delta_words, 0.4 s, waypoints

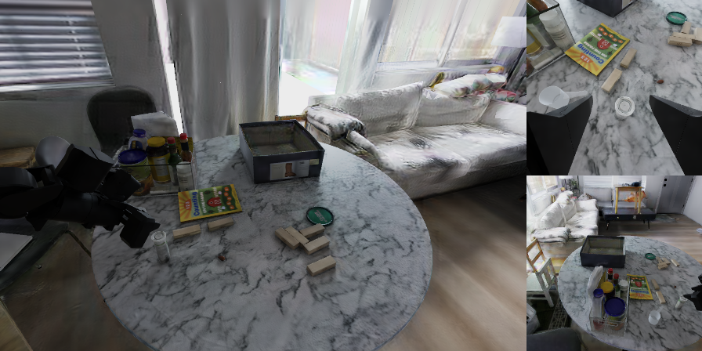R -256 415 431, 42 71 57, 80 0 -59, 66. Camera 561, 2 56 83, 100 -3 0

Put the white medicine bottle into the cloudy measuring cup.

R right 7 down 37 near 8 tipnear 1 tipleft 1 close 4
